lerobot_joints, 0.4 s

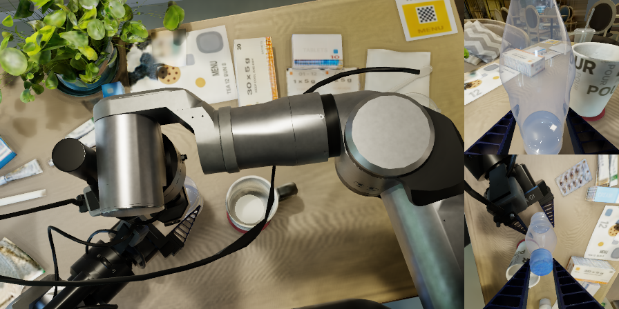R joints -100 -16 76 -80 -87 88 -101, 324 72 215, 0 0 -100, 99 14 0, 33. L joints -16 50 -65 -84 32 -33 88, 326 69 80, 57 -80 -17, -82 -58 0, 65. Camera 181 6 1040, 21 -4 -98, -18 -98 0
{"right_j1.pos": -99.7, "right_j2.pos": -16.0, "right_j3.pos": 75.9, "right_j4.pos": -80.1, "right_j5.pos": -87.4, "right_j6.pos": 87.6, "right_j7.pos": -101.1, "right_grip.pos": 32, "left_j1.pos": -16.3, "left_j2.pos": 49.7, "left_j3.pos": -65.0, "left_j4.pos": -84.5, "left_j5.pos": 31.9, "left_j6.pos": -32.8, "left_j7.pos": 88.0, "left_grip.pos": 62}

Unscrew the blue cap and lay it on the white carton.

{"right_j1.pos": -100.7, "right_j2.pos": -17.5, "right_j3.pos": 75.6, "right_j4.pos": -83.1, "right_j5.pos": -87.4, "right_j6.pos": 87.5, "right_j7.pos": -116.2, "right_grip.pos": 0, "left_j1.pos": -16.3, "left_j2.pos": 49.7, "left_j3.pos": -65.0, "left_j4.pos": -84.5, "left_j5.pos": 31.9, "left_j6.pos": -32.9, "left_j7.pos": 88.0, "left_grip.pos": 23}
